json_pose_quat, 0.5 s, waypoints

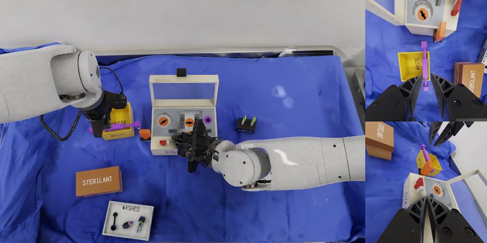R 364 35 80, 47 66 -59, 84 -14 52, 0. L 400 229 124, 2 -2 -100, -99 -10 -1, 28. Camera 115 21 825, 37 0 -93, -1 -100 0
{"right": {"position": [0.364, 0.035, 0.080], "rotation": [0.058, -0.603, -0.655, -0.452], "gripper": 0.000}, "left": {"position": [0.400, 0.229, 0.124], "rotation": [0.003, 0.743, -0.669, 0.014], "gripper": 0.028}}

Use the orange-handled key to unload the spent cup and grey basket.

{"right": {"position": [0.364, 0.034, 0.078], "rotation": [0.055, -0.608, -0.652, -0.450]}, "left": {"position": [0.376, 0.128, 0.135], "rotation": [-0.003, 0.706, -0.708, 0.001]}}
